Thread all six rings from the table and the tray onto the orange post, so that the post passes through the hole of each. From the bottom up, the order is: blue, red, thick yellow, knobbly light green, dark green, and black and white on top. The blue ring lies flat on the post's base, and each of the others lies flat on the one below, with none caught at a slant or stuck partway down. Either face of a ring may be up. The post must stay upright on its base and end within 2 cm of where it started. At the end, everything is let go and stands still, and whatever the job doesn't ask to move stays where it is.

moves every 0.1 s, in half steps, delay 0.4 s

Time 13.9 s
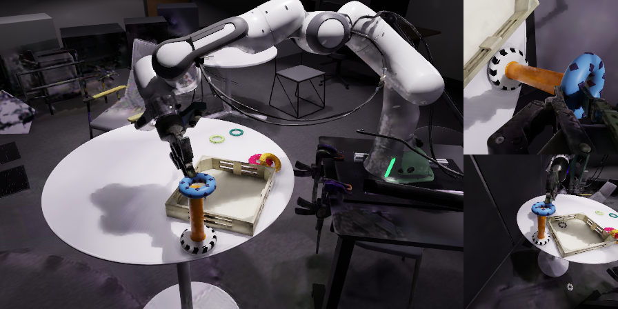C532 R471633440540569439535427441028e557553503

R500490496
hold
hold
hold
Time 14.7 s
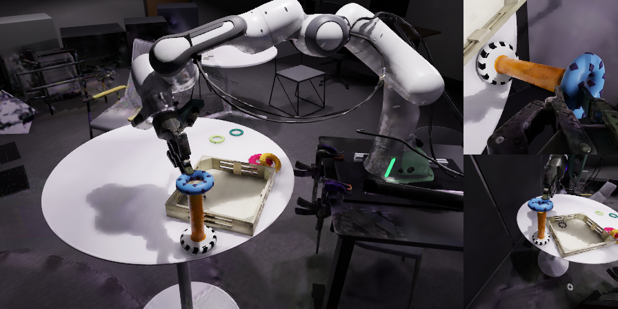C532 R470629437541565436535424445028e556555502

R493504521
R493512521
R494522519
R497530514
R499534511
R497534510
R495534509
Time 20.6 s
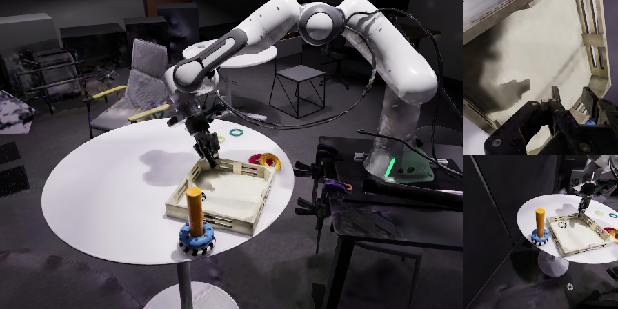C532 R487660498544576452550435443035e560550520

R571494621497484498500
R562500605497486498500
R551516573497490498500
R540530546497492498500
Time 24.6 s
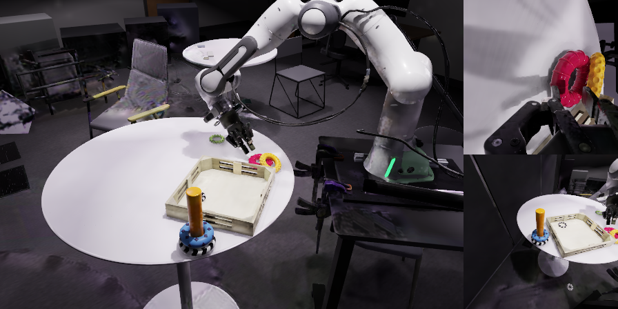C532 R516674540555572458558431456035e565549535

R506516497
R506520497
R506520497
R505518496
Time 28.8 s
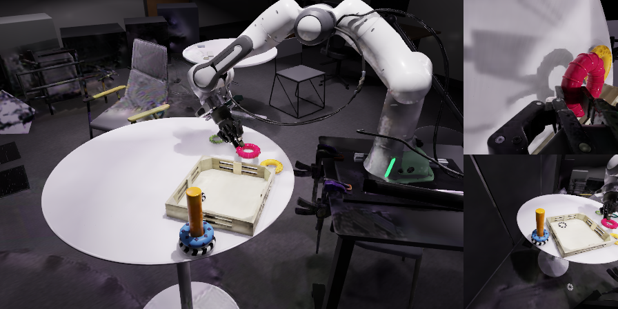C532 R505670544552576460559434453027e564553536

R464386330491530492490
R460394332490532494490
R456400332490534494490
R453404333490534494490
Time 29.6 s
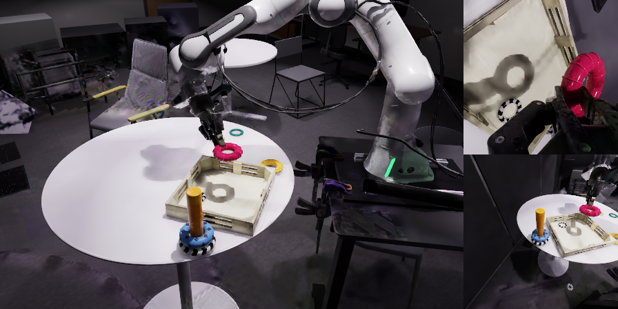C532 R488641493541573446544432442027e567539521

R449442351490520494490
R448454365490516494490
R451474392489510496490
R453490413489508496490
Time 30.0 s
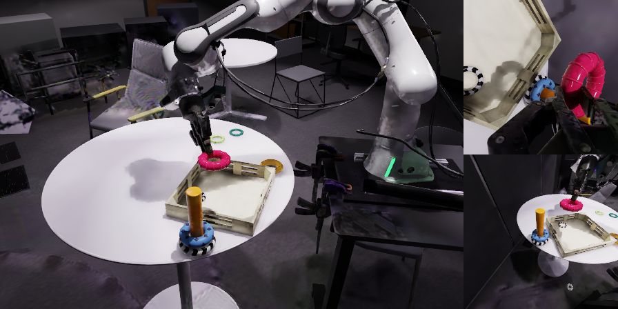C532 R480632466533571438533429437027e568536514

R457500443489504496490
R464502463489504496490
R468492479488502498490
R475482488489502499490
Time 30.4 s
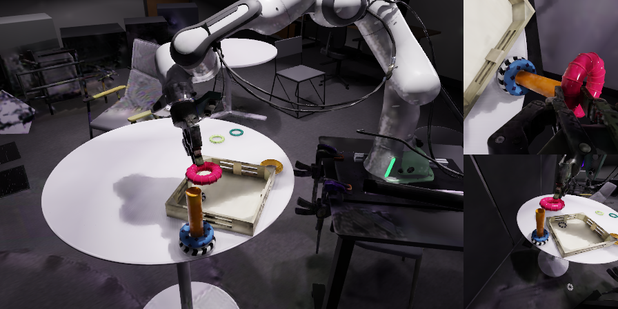C532 R475629445529570435528429435027e566537508

R477474492489500499490
R482472492489500499490
R482472492489500499490
R484474491490500497490
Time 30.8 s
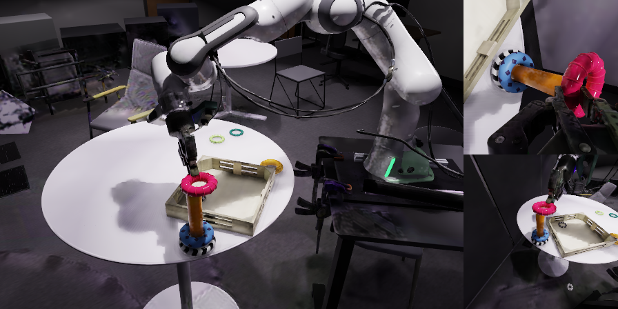C532 R473632440529570434526428435027e564541506

R487476495492498498490
R490482497494498499490
R494486499
R497492501
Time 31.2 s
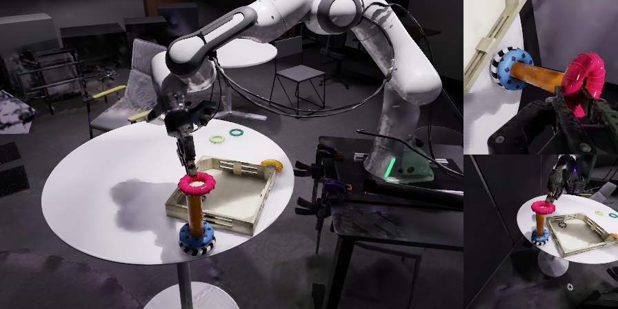C532 R472632440528569433526428436027e563542506

hold
hold
hold
hold
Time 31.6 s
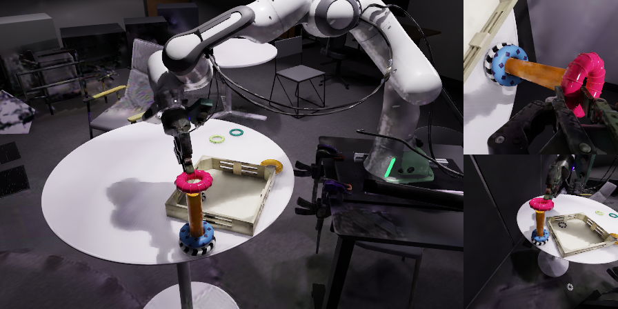C532 R470629439529567431526426438027e562543506

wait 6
R501504498
R499506497
R499514497
R499524497
R498530496
R498536496
R495538497
R493538496
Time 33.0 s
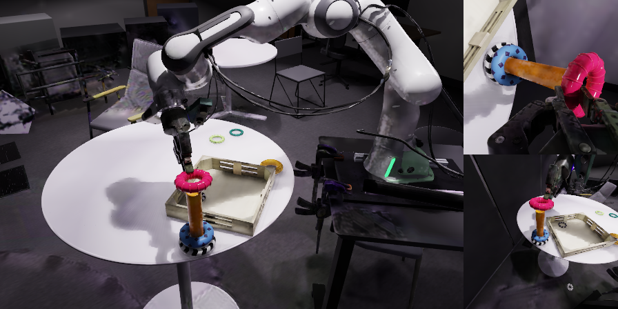C532 R470629439529566431525425439027e562544506

R489542496
R489546496
R489564496501498505490
R487580495503498506490
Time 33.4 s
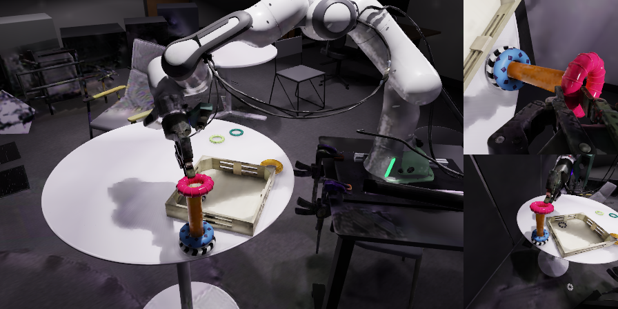C532 R471634439530565431523424439027e561546507

R489594496505498507490
R488602498507498511490
R488602500512496511490
R489602503514496512490
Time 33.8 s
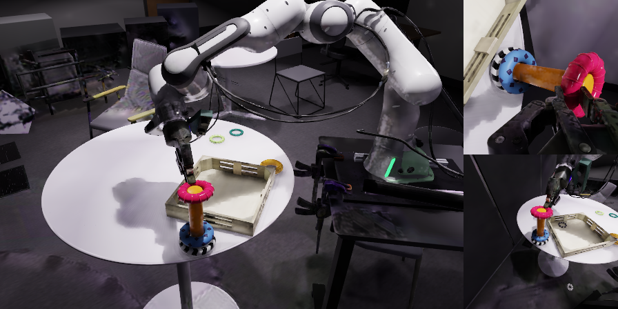C532 R471639439530565430522424439027e559548507

R493590505514494512490
R492582507512494511490
R493562508510494510490
R491548508508494509490
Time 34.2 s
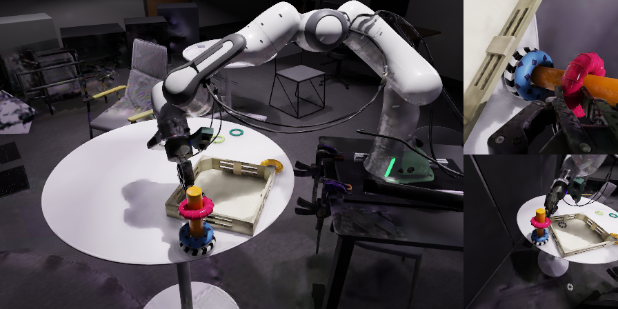C532 R471652438529566431522425438027e557554506

R490530510508494509490
R490520510508494509490
R487514511507494508514
R489512512508494507508
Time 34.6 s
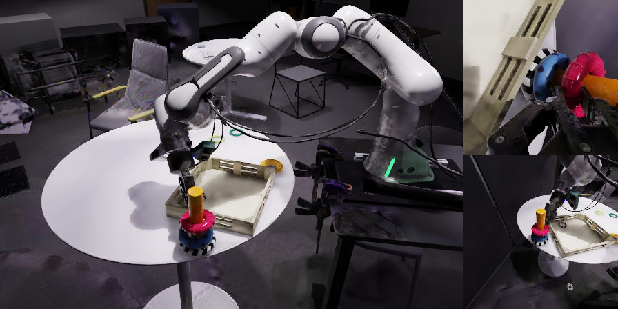C532 R471662438528568432523427436027e555558505

R490512510508494507508
R491512508508492507500
R493514508508492507500
R493514508508492507500
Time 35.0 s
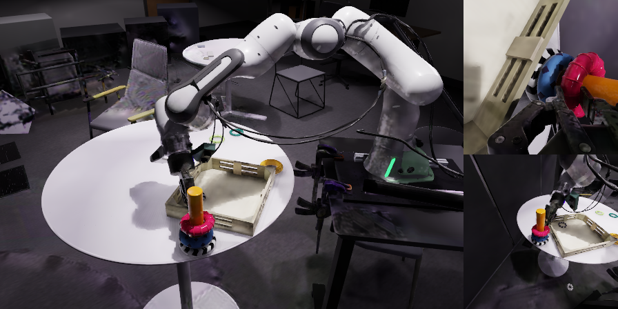C532 R471664439528569433523427435030e555558505

R494514506506494506500
R495512504506494506500
R496510502502496504500
R496506502
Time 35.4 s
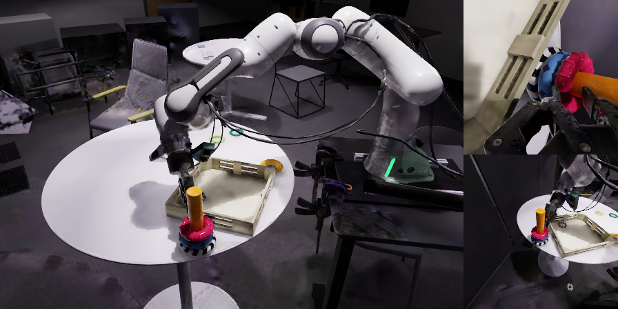C532 R470663439527569433524428435034e555558505

R496504502
hold
hold
hold
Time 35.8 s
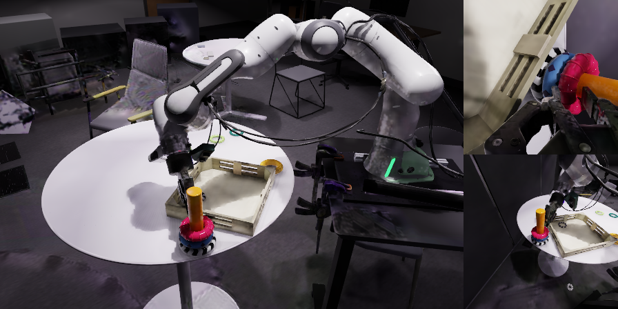C532 R470665440528571436527430434034e555559504

hold
hold
R496480519
R491464536
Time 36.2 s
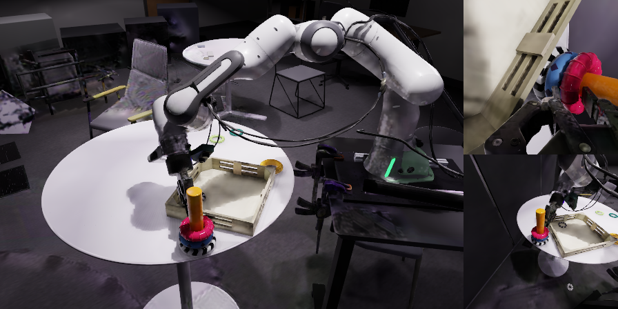C532 R470665440528571436528430434034e555560504

R502448577500498500500
R518436609501494498500
R551446640503488499500
R582458655504484500500
R608474661506478501500
R624484658506474501500
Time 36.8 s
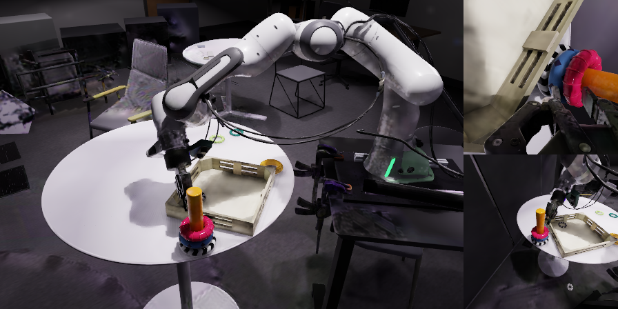C532 R467663445527572436528431434034e555558506

R631486653506470501500
R632484652506466501500
R631484649504464500500
R629482650504464500500
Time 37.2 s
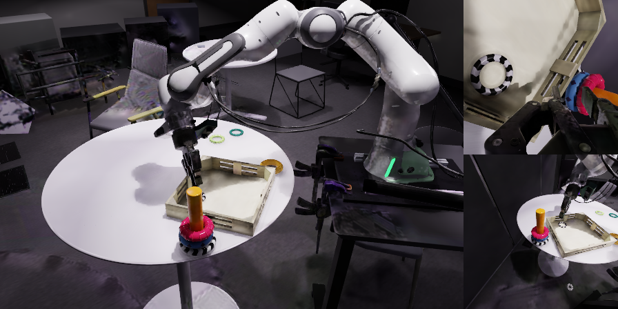C532 R473659469530574440535433435034e559551514

R625482648502466501500
R623482647502468501500
R619482639500470500500
R615482633498474499500
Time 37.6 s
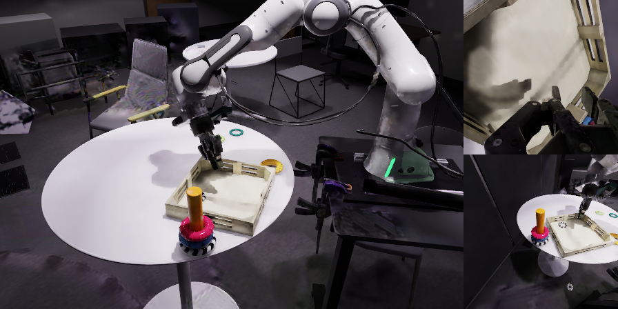C532 R489660494539576448547435440034e564544522

R605490611498478499500
R596498594498482499500
R581510560498488499500
R568522534498492499500
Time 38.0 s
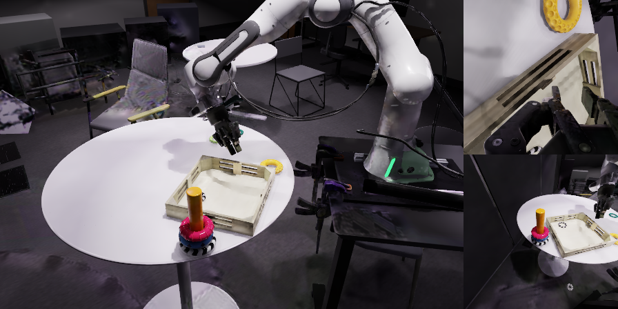C532 R504660519546577457556437447034e568539527

R550522510
R533520498
R522512494
R516504493
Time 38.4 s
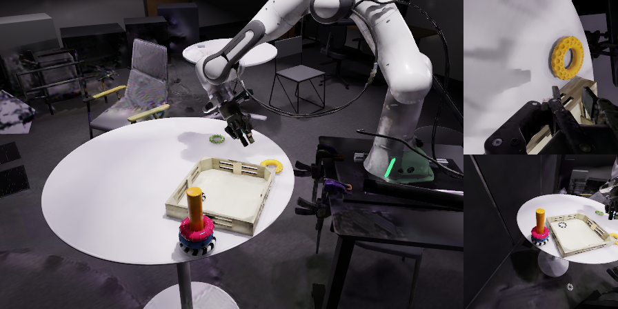C532 R515662535551577460560436452034e571538531

R513500494
R512498495
R512498495
R512498495
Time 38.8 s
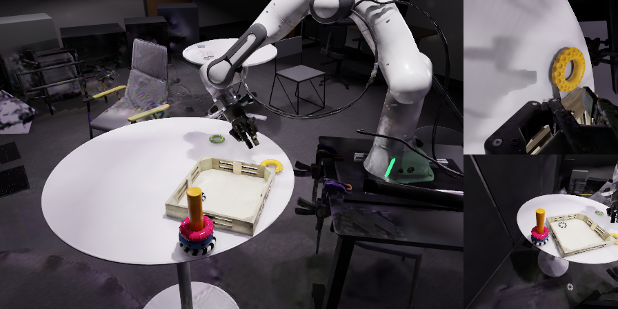C532 R519665536552576461560435453034e571538532

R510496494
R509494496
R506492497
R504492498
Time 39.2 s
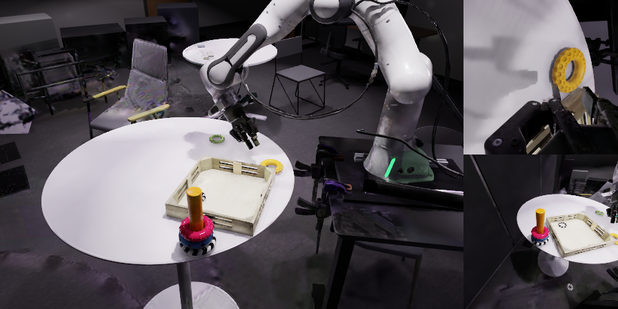C532 R519666536551576461560435453034e572537532

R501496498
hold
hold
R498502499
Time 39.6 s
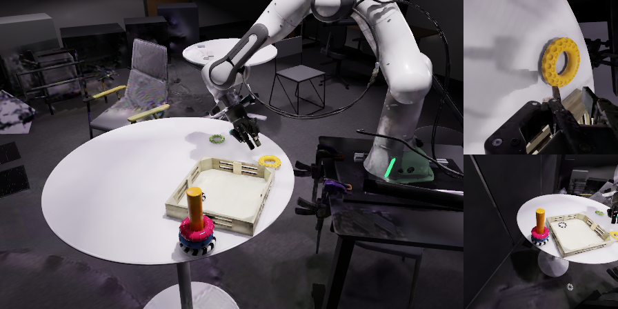C532 R521665536551577461561436453034e572536532

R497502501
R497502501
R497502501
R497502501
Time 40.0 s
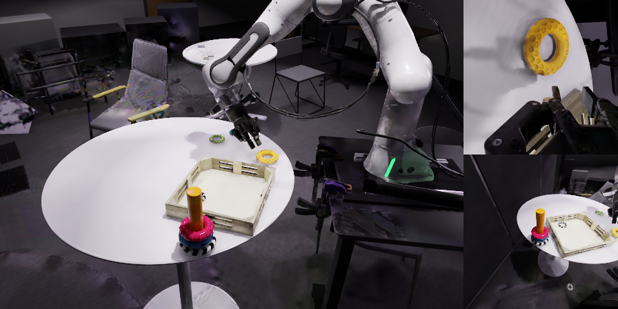C532 R521665535551577461561436453034e573536532

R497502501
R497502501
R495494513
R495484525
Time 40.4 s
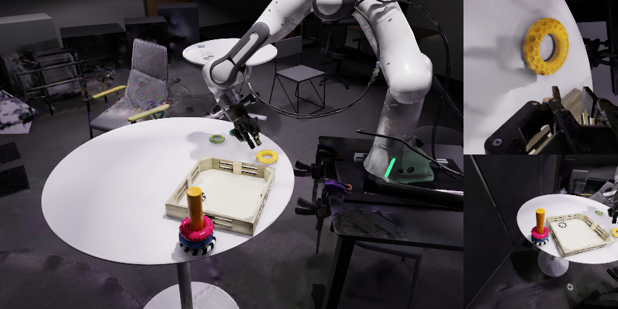C532 R521665535551577461561436453034e573536532

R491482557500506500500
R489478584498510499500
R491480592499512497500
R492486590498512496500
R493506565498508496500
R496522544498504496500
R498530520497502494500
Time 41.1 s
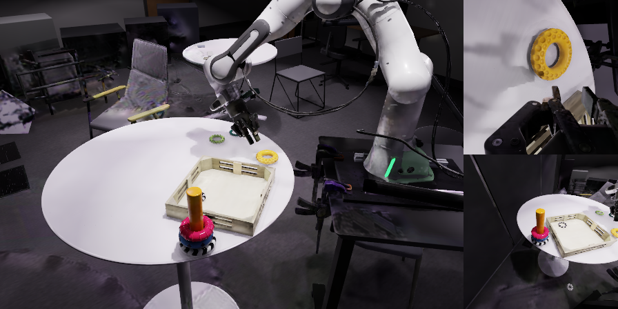C532 R520663543548578460560437451034e574536534

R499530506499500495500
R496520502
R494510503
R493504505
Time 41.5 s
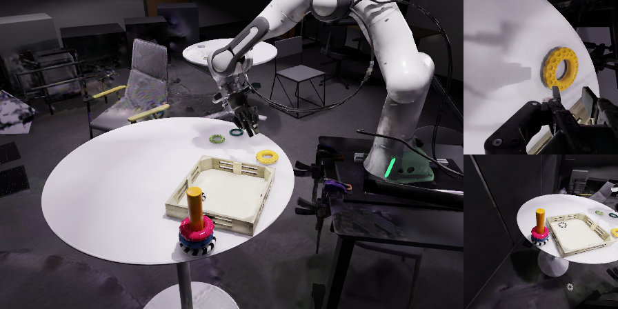C532 R520663553546578458558438448034e575538539

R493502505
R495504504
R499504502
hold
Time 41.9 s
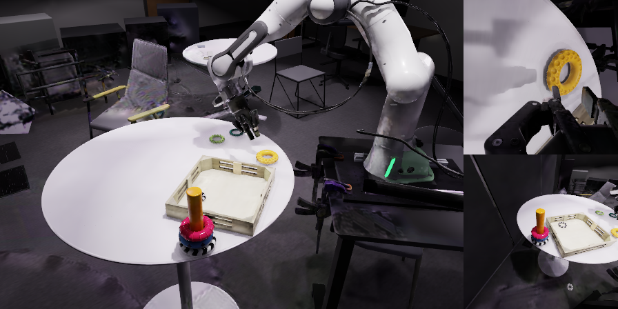C532 R520665553547577457557436448034e574540540

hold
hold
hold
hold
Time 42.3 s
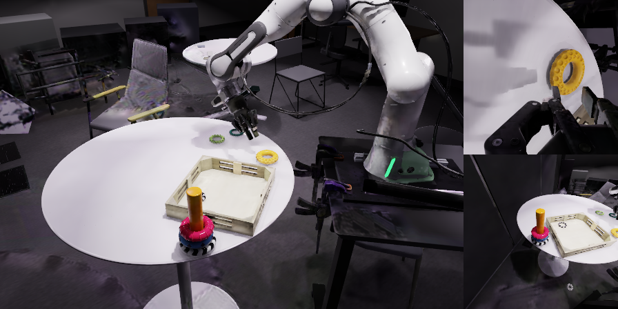C532 R519666554547577458557437448034e573541539

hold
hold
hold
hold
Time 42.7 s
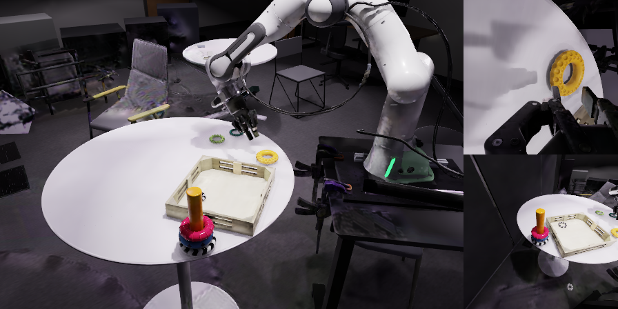C532 R520666554548577458557436448034e572542539

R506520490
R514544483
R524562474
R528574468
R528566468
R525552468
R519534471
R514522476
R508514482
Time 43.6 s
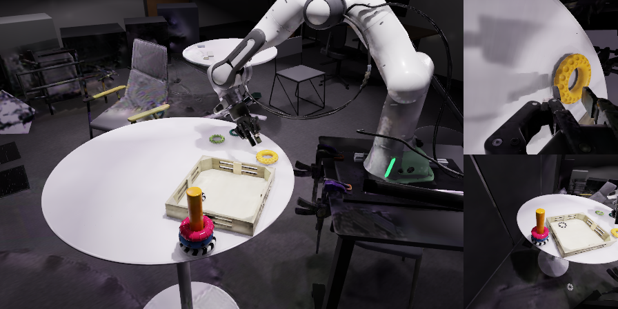C532 R523673552549576457556435449034e571543540

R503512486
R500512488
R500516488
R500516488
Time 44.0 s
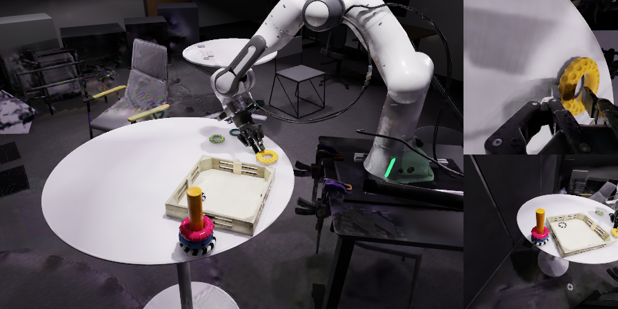C532 R526679549550576457556435449034e570544539

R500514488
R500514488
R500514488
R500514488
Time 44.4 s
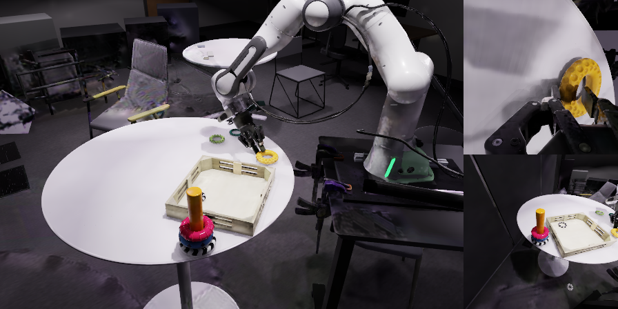C532 R526680549549576458556435449034e570544539

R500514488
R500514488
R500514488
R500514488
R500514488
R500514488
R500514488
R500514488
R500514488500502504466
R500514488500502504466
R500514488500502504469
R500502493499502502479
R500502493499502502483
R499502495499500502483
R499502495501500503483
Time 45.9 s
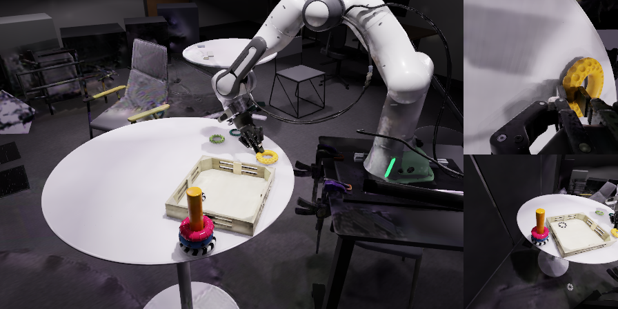C532 R526680548549576458556435448020e570544539

R499502495
R499502495
R499502495
R499500495
R496470495
R493438496
R479396465500504500490
R468360435498508499490
R456348396500512496490
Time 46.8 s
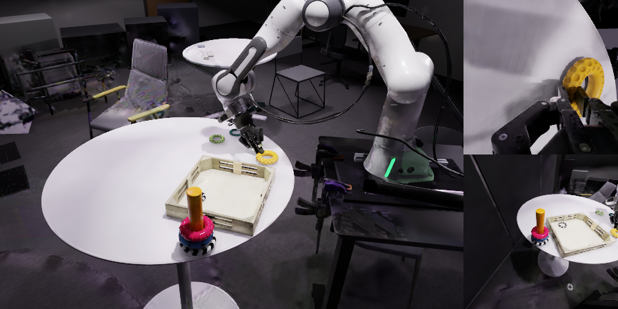C532 R526680548548577457557436449018e570544539

R447350371501514494490
R445366354501518494490
R444382348501520491490
R446394349499522490490
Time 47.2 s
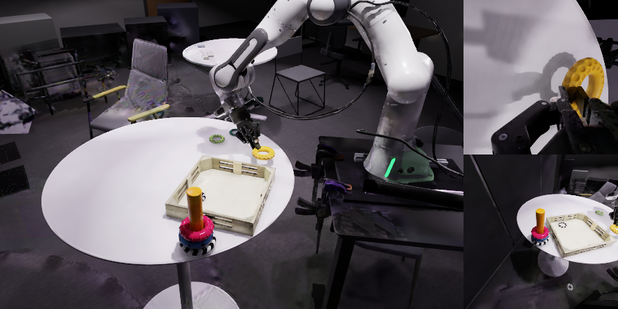C532 R521670542545577456558437448018e573539536

R442402352499524490490
R439406352497526489490
R432408353497526489490
R425412353497526489490
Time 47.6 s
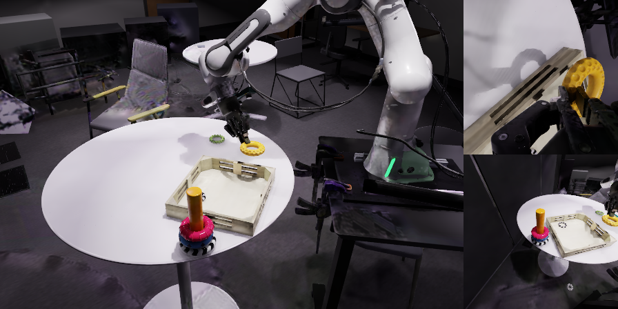C532 R509653519541578452554437444018e576530528

R420414353496526491490
R415420350498524492490
R412426348498524492490
R411438350496520491490
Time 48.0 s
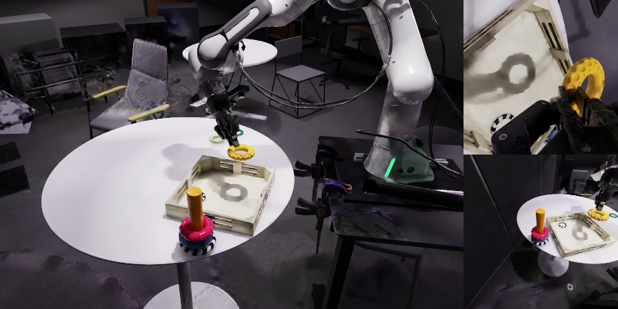C532 R499641493536575445545434440018e577528521

R408448351496518491490
R412470367496516491490
R416486381496514491490
R429504406496510491490
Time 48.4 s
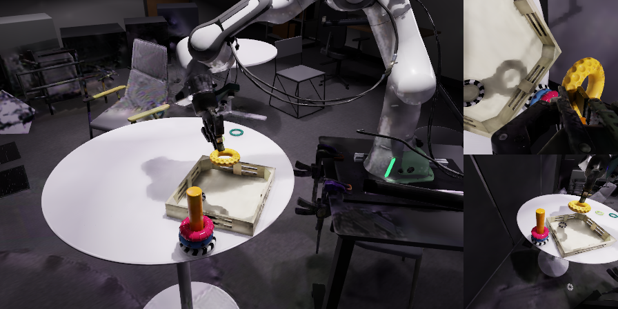C532 R488631469530574440537433436018e575528514

R437514425496508491490
R451518453497504494490
R460516473497504494490
R472506489499502495490
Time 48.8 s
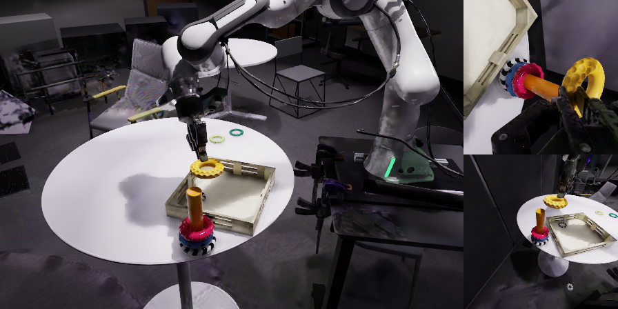C532 R478626447527573437531432434018e570532508

R479496497499502495490
R483490502
R487486502
R490488501
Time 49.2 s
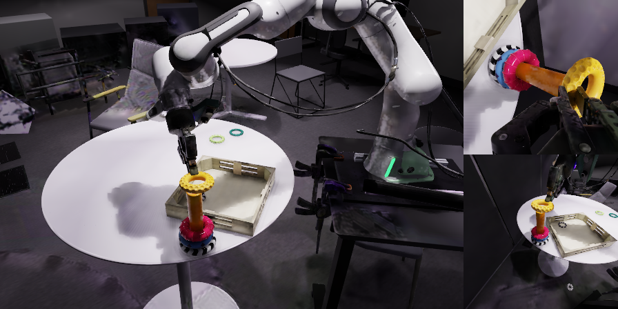C532 R473630438526572436529431434018e565539505

R492488502
R496490502
R498494503
R501498503
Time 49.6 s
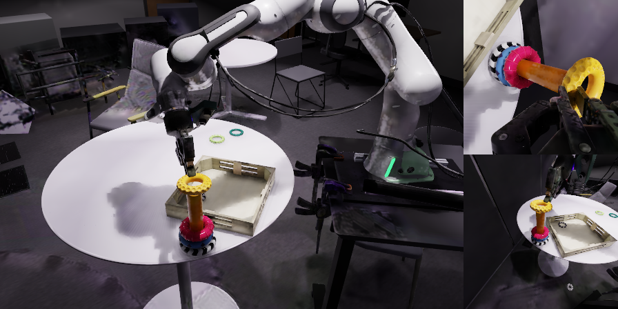C532 R471631438526572435529430434018e564540505

R502500504
R502502504
R502502504
R502502504
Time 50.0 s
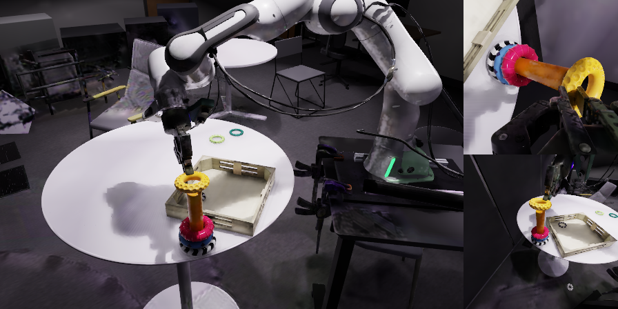C532 R470629438527571434527429435018e563541505

R502502504
hold
hold
hold
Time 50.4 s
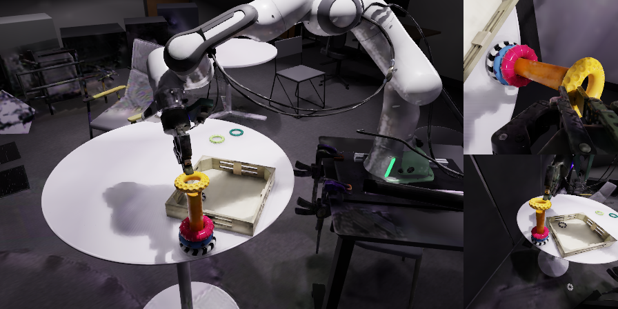C532 R470629438527570434527429435018e563542505

hold
R504500498
R506502497
R506512497
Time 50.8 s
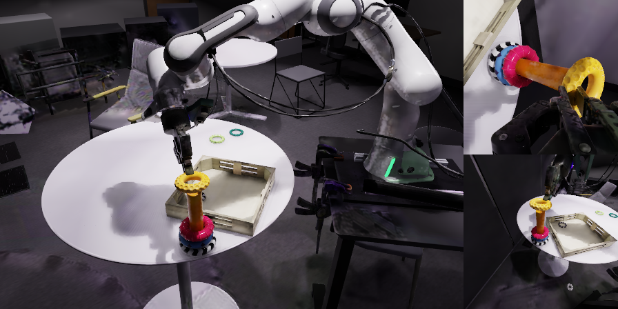C532 R470630438528571435527429435018e563542505

R506520497
R505530499
R504536498
R502540497
R499540497
R498546496
R495552497
R495568497501500505490
